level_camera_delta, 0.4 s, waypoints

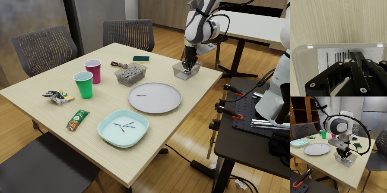R 253 558 1039, 0 100 0, -69 0 -72, 10. Camera 583, 0 58 82, 100 1 0

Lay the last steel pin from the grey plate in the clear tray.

R495430496500492500500
